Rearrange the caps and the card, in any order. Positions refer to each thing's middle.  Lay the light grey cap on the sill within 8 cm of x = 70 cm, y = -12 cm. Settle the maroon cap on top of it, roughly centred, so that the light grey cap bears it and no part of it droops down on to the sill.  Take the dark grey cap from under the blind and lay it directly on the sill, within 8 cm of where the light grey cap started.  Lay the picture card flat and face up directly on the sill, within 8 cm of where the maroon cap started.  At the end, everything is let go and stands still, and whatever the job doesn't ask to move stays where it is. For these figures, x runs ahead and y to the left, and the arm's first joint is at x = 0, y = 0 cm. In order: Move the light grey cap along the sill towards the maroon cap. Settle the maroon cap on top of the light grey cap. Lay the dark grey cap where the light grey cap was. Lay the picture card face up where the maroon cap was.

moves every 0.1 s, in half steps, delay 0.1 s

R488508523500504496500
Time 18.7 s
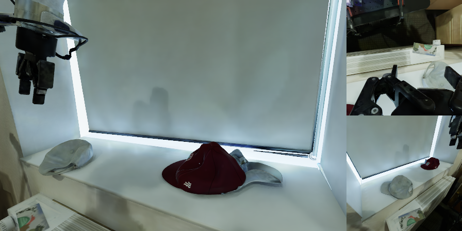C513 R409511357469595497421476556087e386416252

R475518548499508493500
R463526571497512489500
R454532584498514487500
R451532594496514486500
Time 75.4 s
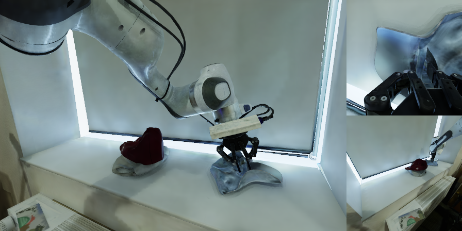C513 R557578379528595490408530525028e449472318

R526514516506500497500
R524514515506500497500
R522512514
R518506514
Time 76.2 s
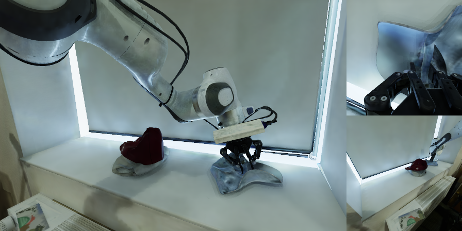C513 R560580381530595492409531526028e450476319

R496498500
R495500497
R495500497
R496500495
R496500495
R496500495
R496500495
R496500495
R495500497
R495500497
R495500497
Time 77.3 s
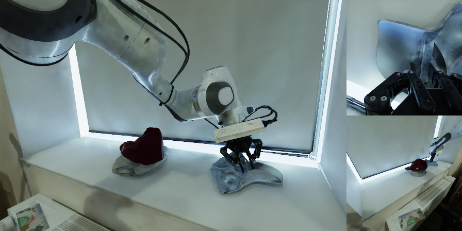C513 R560580381530595493409531526028e450476318

R496498498
R497498496
R496498498
R496498498
R498496499
R498496499
R498496499
R498496499
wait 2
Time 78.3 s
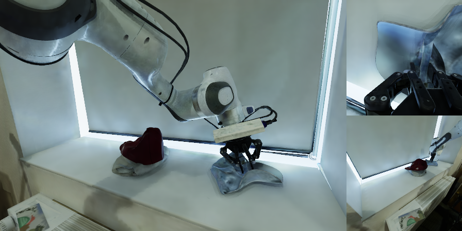C513 R560579381530595492408531526028e450476318

hold
R500500500498500499471
R500500500498500499471
R500500500498500499475
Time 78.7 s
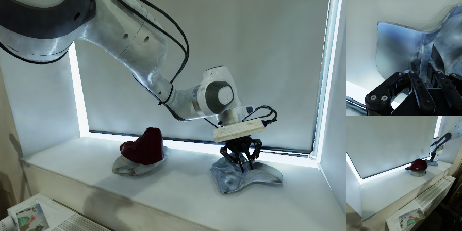C513 R560579381530595492408531526015e450476318

R502500501498500499485
R502500501498500499487
R502500501498500499488
R502500501498500499488
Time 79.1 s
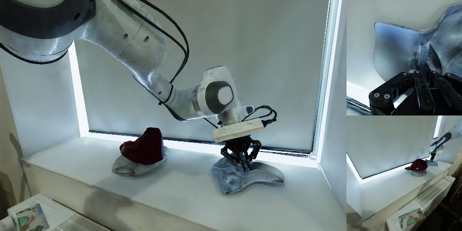C513 R559579381530595492408531525011e450476318

R503500499498500499489
hold
R504500497
R504500497
R504500497
R503492499
R503482499
R504468500
R504454500
R504438502
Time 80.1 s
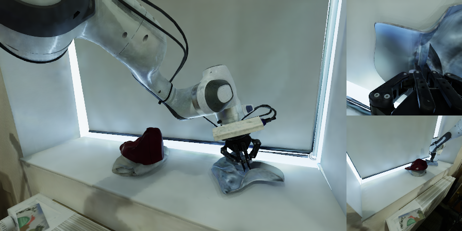C513 R559577380530595491408531526011e450474319

R503428504
R499444502
R497464501
R496486498
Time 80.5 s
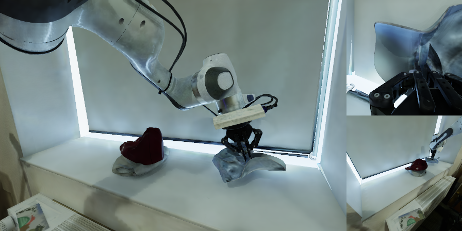C513 R560568381530595491409531526011e449471318

R496498498
R496502498
hold
hold
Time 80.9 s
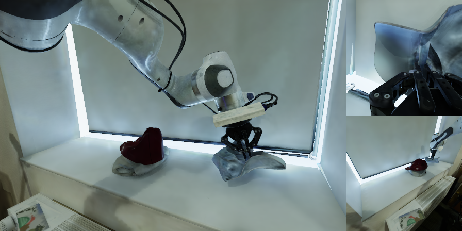C513 R560569381530595491408531526011e449470318

R499494502
R501494503
R501496503
hold
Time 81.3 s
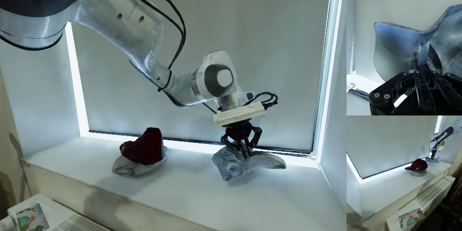C513 R560568381530595491408531525011e449470318

hold
hold
hold
hold
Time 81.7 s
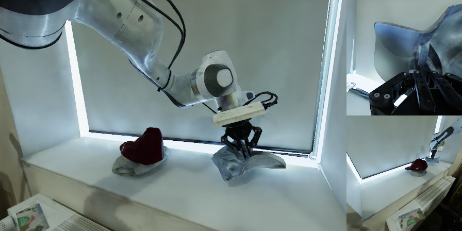C513 R560568381530595491408531525011e448469318

hold
R495472504
R488444505
R461412514502494501490
R432390518499490502490
R395392524498486504490
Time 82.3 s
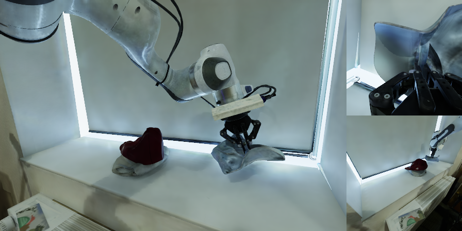C513 R558559384532594494408533523011e445463317

R369400526497482505490
R367426521497482505490
R376446512497484505490
R393460507498486504490
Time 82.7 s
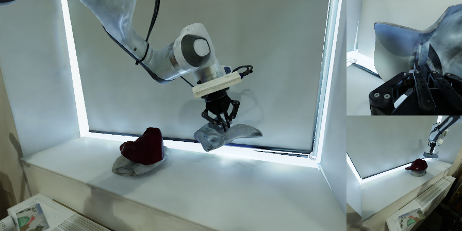C513 R541545390532595496406532515011e436449315

R426476499499490502490
R430478504499490502490
R429478510500490500490
R421474517502488501490
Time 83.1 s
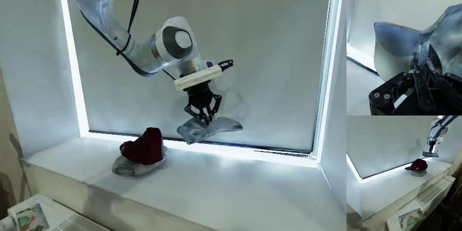C513 R530542392531595497405531509011e430441313

R436478514502490501490
R433478515502490501490
R431478516501490498490
R422478520501488498490
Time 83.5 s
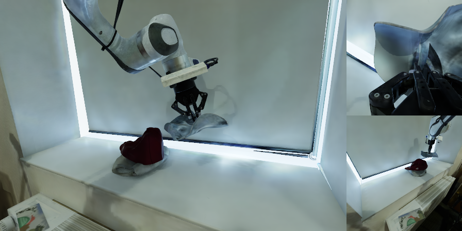C513 R518539396530595499405530502011e424436311

R437480517501490498490
R434480517503492499490
R432480518503492499490
R423482523503490499490
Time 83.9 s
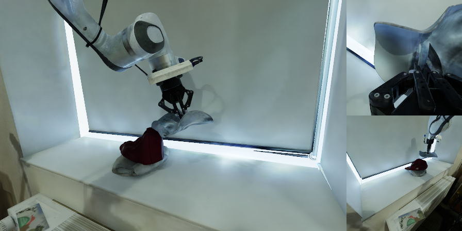C513 R506537399530595502405530494011e419432309

R441484518503494499490
R438484519503494499490
R435484520503494499490
R426484524503492499490
